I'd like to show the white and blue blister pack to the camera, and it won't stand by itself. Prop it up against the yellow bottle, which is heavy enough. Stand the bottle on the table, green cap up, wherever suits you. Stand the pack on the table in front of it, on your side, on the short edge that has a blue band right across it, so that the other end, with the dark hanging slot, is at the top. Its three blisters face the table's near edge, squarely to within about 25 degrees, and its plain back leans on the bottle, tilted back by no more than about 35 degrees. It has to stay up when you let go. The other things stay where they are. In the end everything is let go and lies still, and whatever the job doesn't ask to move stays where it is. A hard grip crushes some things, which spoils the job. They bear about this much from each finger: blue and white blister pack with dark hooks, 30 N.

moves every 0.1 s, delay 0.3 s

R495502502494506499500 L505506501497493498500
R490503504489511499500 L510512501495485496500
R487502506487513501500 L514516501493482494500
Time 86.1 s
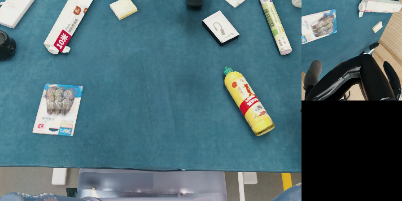C565 R598665334436563544506447585104e614600256 L395648339557568546496446584102e379586259

R488503506487513500500 L513517501493482494500
R487504506487513501500 L513516502494482493500
R487505505487514501500 L513517502495482493500
R487505505488514501500 L513518502495482494500
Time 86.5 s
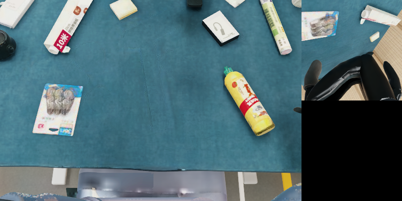C565 R595667335445572543519461590104e615596258 L399653339549570551478453586102e380591259

R486506506488514501500 L513518502494482494500
R486508506487514500500 L514518502494482493500
R485508506487513501500 L514520502494482494500
R485509506488513501500 L515521502494482494500
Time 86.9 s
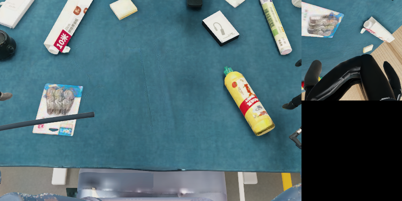C565 R590669337455581538536478590104e613597267 L404661340540572557453463580102e384606263

R486509506488514499500 L514521502494482494500
R487511505487514499500 L514522501494482495500e541540511
R486511505487514500500 L514523501494482495500e544536509
R486512505487514500500 L514524501495481494500
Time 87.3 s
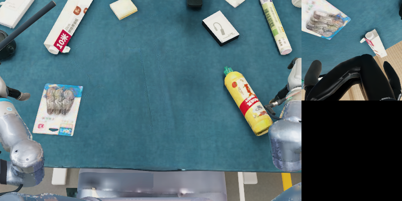C565 R586673339463588530553494584104e605602281 L409669341530575559431474568102e396624271

R486513505487513499500 L514525501494482495500
R486514505487513499500 L515526501493483495500
R486515505487514499500 L515526501493483495500
R487514505488513500500 L514524501494484495500
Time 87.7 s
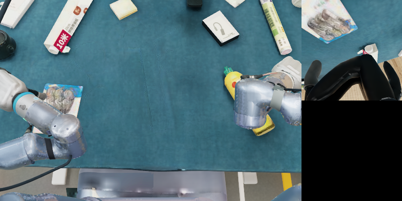C565 R581678342470593519569508572104e592607294 L414678342519578559414484549102e413637276

R488512504490511500500 L513521501495486496500
R490510503492509500500 L511517501496489497500
R494506501496504500500e484496507 L507509501497495498500
R495505501497503500500e487496506 L505508501498496498500
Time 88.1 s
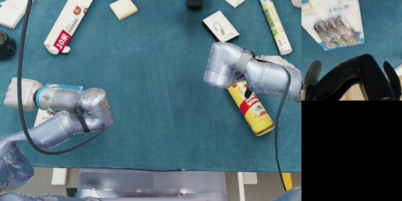C565 R577683344474596507581518555104e579609302 L419689342510583555404493528102e429640283

R497505501496504499500 L504510501498495498500
R495506502496504500500 L506509501498496498500
R495505501496503500500 L506508500498496498500
R496504501497503500500 L505507500498496499500e507491513
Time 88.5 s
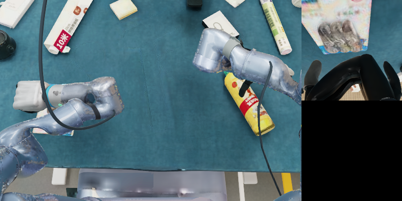C565 R575686345475597502585521547104e571609306 L421693342507585553402497518102e435638289

R496505501497503500500 L505507501498496499500e507490513
R496505501497503500500 L503506502498497499500
R495504501498502500500 L503505501499497499500
R497502500 L502503500
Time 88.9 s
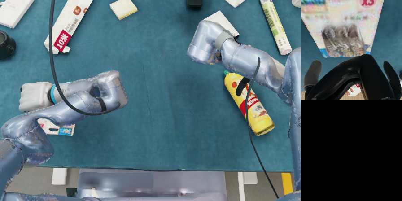C565 R573688345475597498588523542104e565610307 L423696342505586551401499511102e439635293

R498501500 L503502500
hold
Le497498503
Le497498502
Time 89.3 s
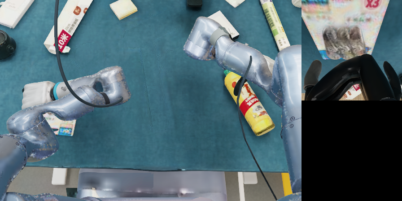C565 R573689345476597497589524539104e561610308 L423698342503587550400499508102e441634295

hold
hold
hold
hold
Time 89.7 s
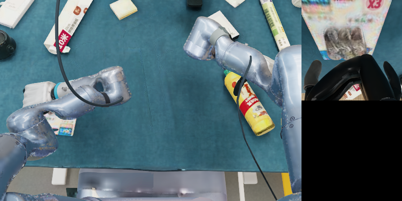C565 R572689345476597497589524539104e561610308 L424698342504587550400500508102e441633296

hold
hold
hold
R502507499 L503504500
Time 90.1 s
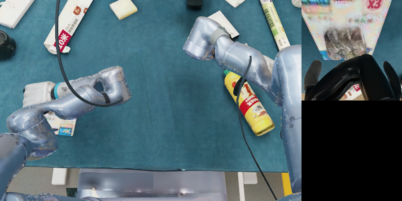C565 R572689345475597497589524539104e561610308 L424698342504587550400500508102e441633296

R504513498 L507508499
R504517497 L510513498
R503519497 L509514498
R501518498 L506513499
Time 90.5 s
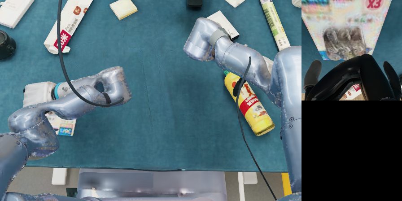C565 R572691345475597497589524539104e560611307 L424699342503586550400499508102e443633296

R500516498 L504512499
R499512499 L502510499
R498509500 L502508500
R500504501500500500460 L501504500500501499460
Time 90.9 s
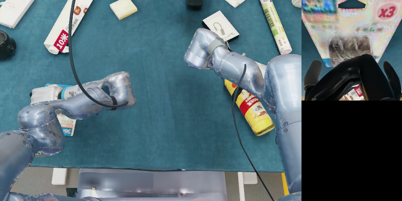C565 R573698344475597497589524539104e559615306 L426704342503586550400499508102e447632297

R500501500500500500460 L502501500500501499460
R501500500501500500460 L499500499500500500475
R501500500500500500468 L499500499500500501482
R502499501500500499479 L499500499500500501482
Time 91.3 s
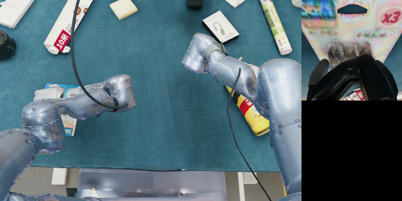C565 R572701344475597496589525539072e556617305 L427707342505586550400500509076e448631298

R502499501500501499481 L500500499500500500482
R501499500500500500481
R501499500500500500481
R501491501 L500493500
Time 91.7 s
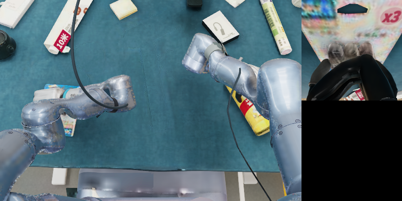C565 R572701344475597496589525539053e556617305 L427707342504586550400500509073e448631298

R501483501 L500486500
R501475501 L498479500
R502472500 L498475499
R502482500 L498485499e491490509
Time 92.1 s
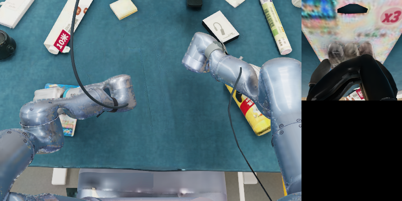C565 R572699344475597496589525539053e557616306 L427705342505586550400500509073e447630299

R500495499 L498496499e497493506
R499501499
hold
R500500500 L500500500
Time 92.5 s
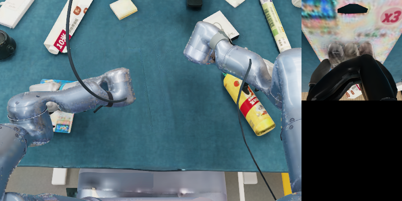C565 R573691344475597497589524539027e561612307 L427698342504586551400500508073e442628301

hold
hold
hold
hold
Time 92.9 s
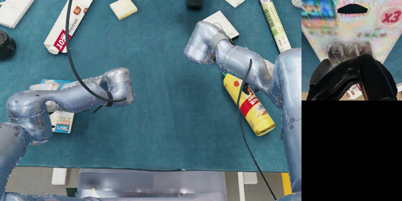C565 R573691344475597497589524539027e561612307 L427698342504586550400500509073e442628301

R501500500500500499540
R500500500500500499540
R500500500500500500540
R500500500500500500539
R501500500500500500526
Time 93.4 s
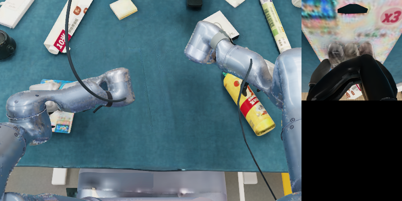C565 R573691344475597497589524539053e561611307 L427698342505586550400500509073e442628301

R501500500500500500510
hold
hold
hold
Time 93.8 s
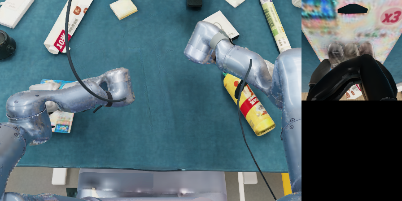C565 R573691344475597496589524539096e561612307 L427698342505586550400500509073e442628301

R500506501498498499500
R501511501496497498500
R499515500497497498500
R499515500498497498500
R499512499498498499500
R498510499
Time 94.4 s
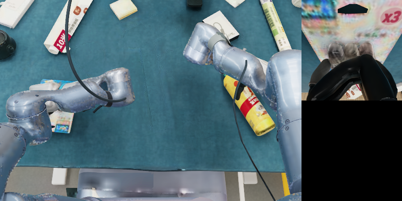C565 R573694344477597493588524540097e558613307 L427698342504586550400500509073e442628301

R498508499
R497508499
R498506499
R498507499
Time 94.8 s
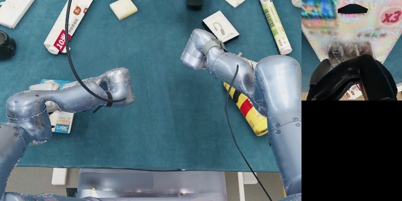C565 R573698344478597490588524541097e554616306 L427698342504586550400500509073e442628301

R498507499
R498506499
R499503499500499500460
R500501500500499500460
